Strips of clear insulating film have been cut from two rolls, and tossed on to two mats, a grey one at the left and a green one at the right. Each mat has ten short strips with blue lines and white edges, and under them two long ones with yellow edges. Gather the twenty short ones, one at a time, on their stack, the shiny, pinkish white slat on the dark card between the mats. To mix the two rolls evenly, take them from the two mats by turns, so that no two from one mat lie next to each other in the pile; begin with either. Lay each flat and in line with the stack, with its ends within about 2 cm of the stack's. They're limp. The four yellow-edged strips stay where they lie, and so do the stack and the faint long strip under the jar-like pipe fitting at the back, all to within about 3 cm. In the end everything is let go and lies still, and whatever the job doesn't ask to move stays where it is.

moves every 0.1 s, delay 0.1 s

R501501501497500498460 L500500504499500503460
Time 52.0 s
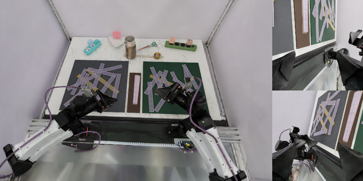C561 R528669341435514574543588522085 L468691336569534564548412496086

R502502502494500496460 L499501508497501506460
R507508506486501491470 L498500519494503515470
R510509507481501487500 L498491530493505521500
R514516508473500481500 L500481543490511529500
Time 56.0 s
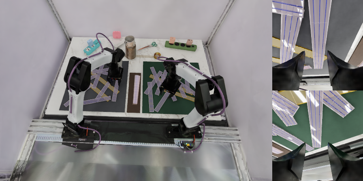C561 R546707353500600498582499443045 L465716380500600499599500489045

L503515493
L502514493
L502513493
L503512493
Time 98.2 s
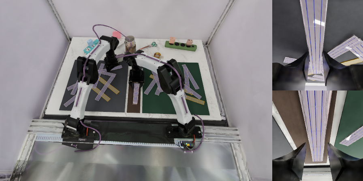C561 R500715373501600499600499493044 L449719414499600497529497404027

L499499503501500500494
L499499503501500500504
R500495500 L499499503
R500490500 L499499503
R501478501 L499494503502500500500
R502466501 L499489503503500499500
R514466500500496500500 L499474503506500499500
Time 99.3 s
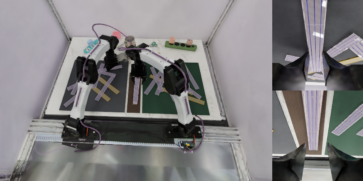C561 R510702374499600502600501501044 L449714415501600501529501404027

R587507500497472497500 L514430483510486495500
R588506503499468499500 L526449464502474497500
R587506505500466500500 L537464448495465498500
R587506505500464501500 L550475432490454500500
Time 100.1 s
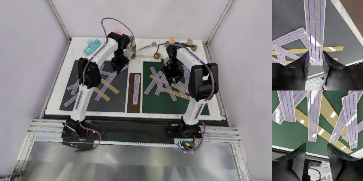C561 R565702374500600499589500546044 L471703389497600494579499439027

R567512503499468500500 L546477439505443499500
R548512502498473500500 L538479459507453498500
R534511502498478501500 L531484471507462498500
R517510501498484501500 L518487484505473498500
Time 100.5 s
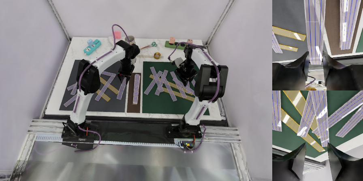C561 R584703374501600500576499565044 L484700372497600495597502478027

R507510500498490501500 L508488490504482499500
R501510499498494501500 L503485495504490498500
R500510498498496501500 L500483495504494498500
R500510498497498501500 L499483495503496498500
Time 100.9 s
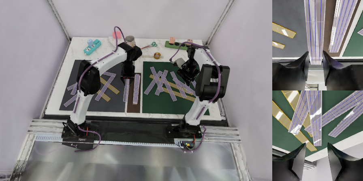C561 R586703375501600501571499571044 L486702371497600496600503490027

R499510497497498501500 L498483494503497499500
R499508498497499501500 L499483495503498499500
R499508498 L498487496
R499507499 L497494497
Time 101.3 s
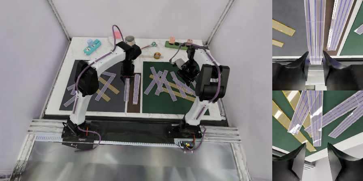C561 R586703375501600500569499572044 L486697371500600499600500494027

R500506499 L497501497
R500505499 L497504497498501502500
R500503499 L498505498
L498504499
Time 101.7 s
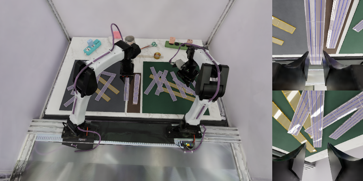C561 R586705375501600498569501572044 L486696371500600499600500494027

L499504499
L500504500
L500503500
L500503501
L500503501
L500503501
L500503501
L500503501
L500503501
L500502501
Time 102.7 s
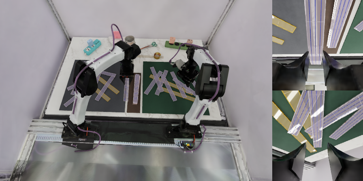C561 R586705375501600498569501572044 L486697370499600498600501494027

hold
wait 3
R500504500 L505499502
R500508500 L509499503
R500516500 L522500508
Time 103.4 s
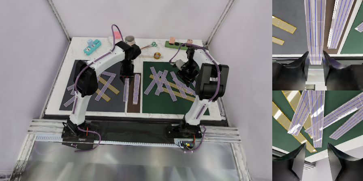C561 R586706374501600498569501572044 L486698370498600498600501493027

R501522502 L533500512
R501525504 L539502513
R502526505502499500500 L537507510
R502520507 L524512504
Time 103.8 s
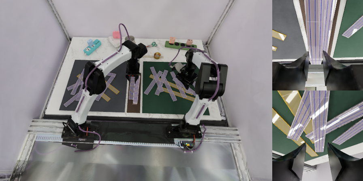C561 R586713373500600496570503572044 L498700376500600500600500491027

R501515507503499500500 L513515501499497501500
R501510508503499500500 L503517497499497501500
R500508506 L502518498
R500508504 L503520501
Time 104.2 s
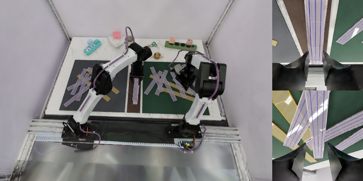C561 R586716374500600498570501572044 L499708374495600495599504491027

R500507503 L507514506504498496500
R500506503 L509506508506498495500
R500506503 L509502508506498494500
R500505503 L508496508505498495500
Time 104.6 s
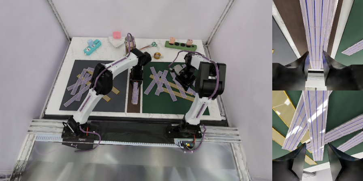C561 R586718374501600498570501572044 L499715374494600494599505491027

R500505502 L507496507505498495500
R500504502 L507495507504498496490
R500503501 L507495506504498496490
R500502502 L508495506504498496504
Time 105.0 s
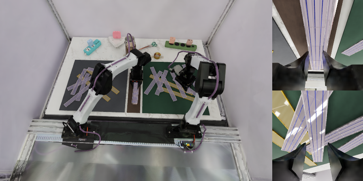C561 R586718374501600499570501572044 L499715374495600494599505491027

R500502502 L508495506504498496500
R500502502 L507495506504498496500
R500502502 L507495506504498496500
R500502502 L505495505503498497490
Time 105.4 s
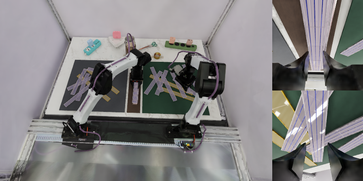C561 R586718374500600498569501572044 L500715374496600496600503492027

R500502502 L504495503502499498490
R500502502 L500495500501500499504
R500502501 L498495498
R500502501 L498496498
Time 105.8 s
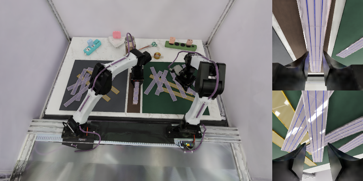C561 R586718374500600498569501572044 L501715376499600499600501493027

R500502501 L498496498499500501490
R500502501 L497497497
R500502502 L497498498499500501504
R500502501 L498498498
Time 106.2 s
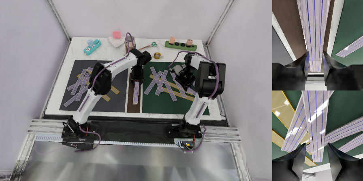C561 R586718374500600498569501572044 L501715376499600499600501493027

R500502501 L498498498
R500502501 L498498498
R500502502 L498498498499500501490
R500502502 L499498499
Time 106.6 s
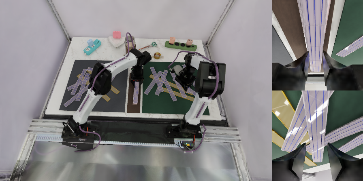C561 R586718374500600498569501572044 L501715376499600499600501493027

R500502502 L500498500500500500504
R500502501 L501498501
R500502502 L502499502
R500502501 L502499502501500499490
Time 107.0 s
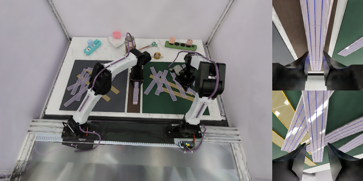C561 R586718374500600498569501572044 L500715375498600498600502493027

R500502501 L502499502
R500502501 L502499502501500499504
R500502501500500500476 L502499502501500499518
R500502501500500500476 L501499502501500499518
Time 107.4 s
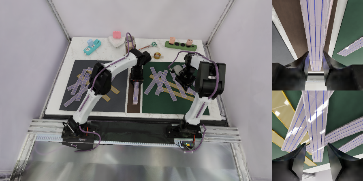C561 R586718374500600498569502572040 L500715375498600498600502493029

R501502502500500500481 L501499502501500499516
R502502503501500499493
R502502503501500499494
R502502503501500499494 L501503500
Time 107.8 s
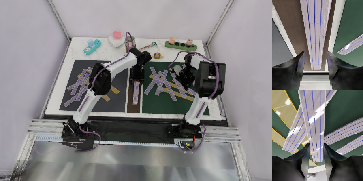C561 R586718374499600498569502572027 L500713375499600498600501493044

R502502503501500499504 L500503500
R502502503501500499490 L500498500
R502502503 L500493500
R502497503501500499504 L499481500
R502492503 L497471500
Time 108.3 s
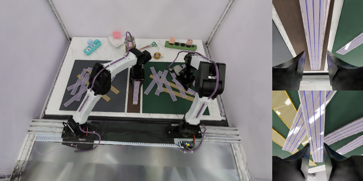C561 R586718374499600498569502572027 L502711376501600500600499493044

R502477503 L483474501498501502500
R502462503 L470483501496502504500
R501445503 L449495504494503505500
R499432501 L432499512495503505500
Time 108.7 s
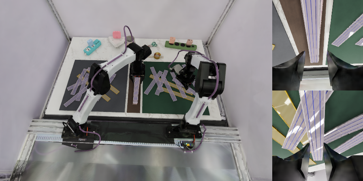C561 R586714376500600499568501573027 L499703378502600502600498492044

R488434494500505499500 L417502519496503504500
R477438489500509499500 L414502526498505501500
R456454484499517500500 L415504530500507500500
R439466481499522500500 L415507529500509500500
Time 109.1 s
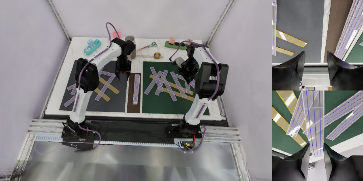C561 R582701377500600499571500570027 L473701385499600499600501494044

R424475481499529500500 L416509528499510501500
R416477482501535499500 L415511526498510501500
R412478484502540499500 L421511523498510501500
R410480486503543499500 L427512519498510501500
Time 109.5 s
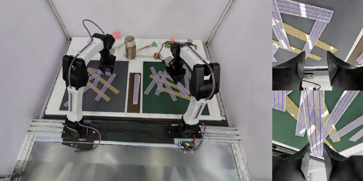C561 R557699374500600498584501554027 L447701395500600500600500492044

R411484487502545500500 L443513513497510501500
R412489487500546500500 L458514509497509500500
R421492487499543499500 L475514505497508500500
R429492488499539499500 L487514504497506500500
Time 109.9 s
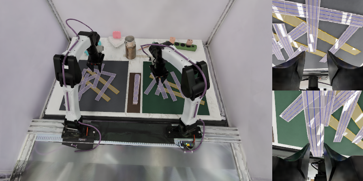C561 R530699372500600499597500524027 L432701399500600501599500487044

R447491490500532499500 L494514502497504500500
R461489492500527499500 L497513502496503500500
R479488493500519499500 L498513502496502500500
R490486495500513500500 L498513501496502500500
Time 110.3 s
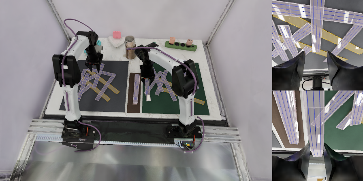C561 R515700370500600499600500501027 L431701400500600502599500484044

R496487495500508500500 L497516499495501500500
R498486495500506500500 L498516497495501500500
R498486495500504500500 L498512497496500500500
R499486495500503500500 L498505498
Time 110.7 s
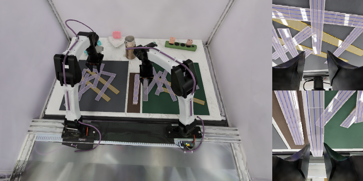C561 R515700370501600499600499495027 L430705400500600498598500483044

R499487496
R499490497
R499492497
R499494499
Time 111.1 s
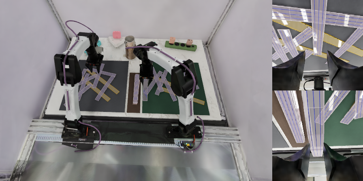C561 R515698369501600497600498493027 L430705400500600498599500483044

R499495500
R499495501
R499496501
R499496501
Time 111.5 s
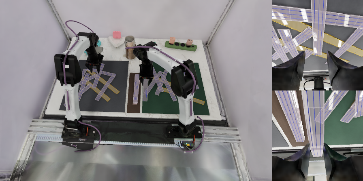C561 R515697369501600498600499493027 L430705400500600498599500483044

R499498501
hold
hold
R500502501
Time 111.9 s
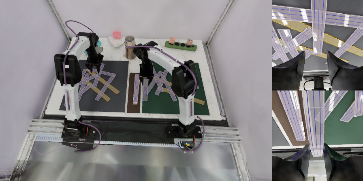C561 R515696369501600499600499493027 L430705400499600498599500483044

R500502501
R500502501
R500502501
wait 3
R496501502 L501503500
R492501503 L501507499
R480502507500501499500 L502515498
R470506511 L504520499
R466515511498503498500 L505521501
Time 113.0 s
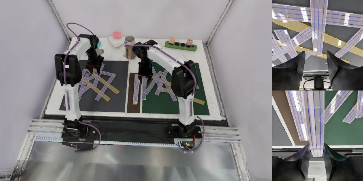C561 R509694372497600503600503494027 L430710397499600494599500483044

R469524508495504496500 L506518503504500499500
R481529503495504495500 L506512506505500499500
R489530502495504496500 L506508508506500499500
R497533499496503496500 L506503509505500499500
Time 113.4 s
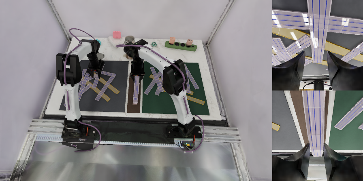C561 R501699374498600501600502494027 L430716396499600494599500483044

R499535500497503497500 L506502508505500499500
R500540499497503497500 L505500507504500499500
R501542499497502497500 L505501505503500500500
R501538500498502497500 L505500504
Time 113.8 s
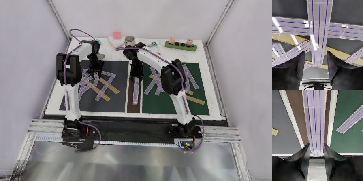C561 R501705374499600500600501492027 L430718397499600496599500483044

R500534500498501498500 L505501503
R500528500498501498500 L504501503
R501524500498501498500 L504502502
R502521499498501497500 L504501502
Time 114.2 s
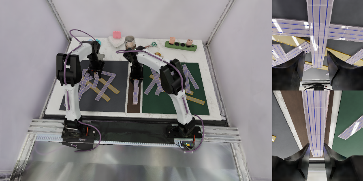C561 R500709375498600501600502492027 L430718397499600496599500483044

R503520497497501497500 L504501502
R504519497497501496500 L504500502
R504519496497501496500 L504500502
R504517497497501496500 L504500502
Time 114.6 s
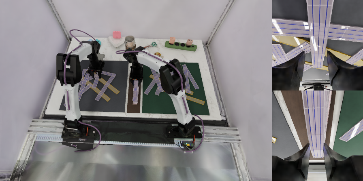C561 R500711375499600501600502492027 L430718397499600496599500483044

R503511497498501497500 L504500502
R502504499 L504500502
L504500502
R501498501 L503500502
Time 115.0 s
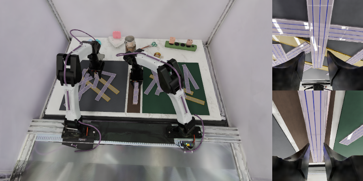C561 R500714374501600498600499491027 L430718397498600496599501483045

R501497501 L503500502
R501497501 L503500502
R501497501 L503500502
R500497501 L503500502
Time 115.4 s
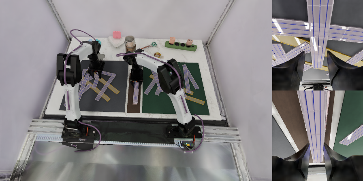C561 R501715374501600498600499491027 L430718397498600497599502483045

R500497500 L503500502
R500497500 L503500502
R500497501 L503500502
R500497501 L502500502
R499497501 L502500501
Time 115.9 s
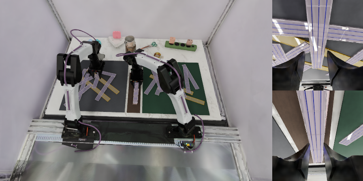C561 R501715374502600498600498491027 L430718397498600497599502483045

R499497501
R499497501
R499498501
R499498501
R499498501
R499498501
R499498501
R499498501
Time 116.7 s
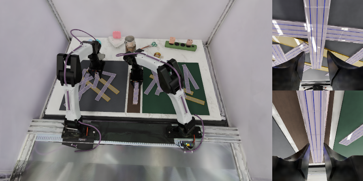C561 R501715374502600498600498491027 L431718398499600498599501483045

R499498501
R499498501
R499498501500500501518 L499500500500500500475
R499498501500500501518 L499500500500500500475
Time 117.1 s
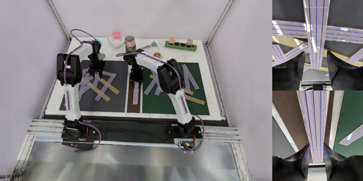C561 R501715374502600498600498491029 L431718398499600498599500483039

R499498501500500501516 L499501499500500500481
R499498501 L498501498499500500493
R499498501 L498501498499500500493
R499498501 L498501498499500501493
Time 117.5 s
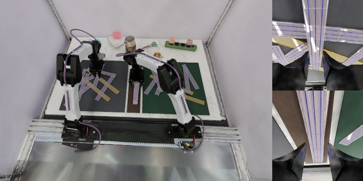C561 R501715374501600499600498491044 L431718398500600499599500483027

R499498501 L498501498
R500494500 L498501498
R500489500 L498501498
R502479499 L498496498
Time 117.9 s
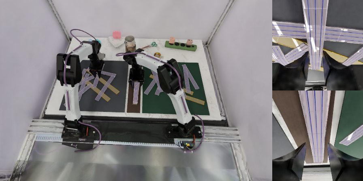C561 R500714375501600500600499491044 L431718398500600499599500483027

R504471498 L498491498
R517474497498498499500 L498476498
R529481496497497498500 L498461498
R550492496496493497500 L499444499
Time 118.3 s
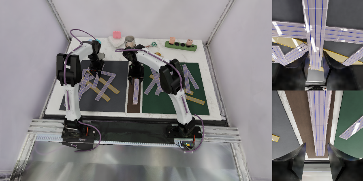C561 R500705376498600503600502492044 L431717398501600498599499483027

R568501498496491497500 L499431499
R584508498495488496500 L507434491
R589509502496486498500 L515443480498499502490
R588509506498483499500 L533460467496498503490
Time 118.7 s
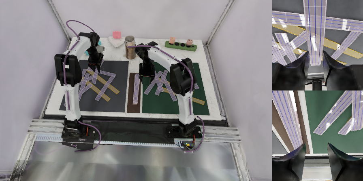C561 R523702376501600500600499497044 L434703400502600501599498483027

R588509507499481500500 L546469461497496503504
R587511506499480500500 L560475459499495503500
R587512505498479500500 L567481454499493503490
R580514504498480500500 L569486454499491503490
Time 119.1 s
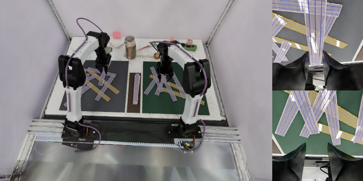C561 R551702379501600501600499508044 L453698390502600499598498482027

R572515503497480500500 L569489455500490503504
R554515500497483500500 L563491460500489503500
R540514499497485500500 L558492464501489503490
R523514497497488501500 L544492474501489503490
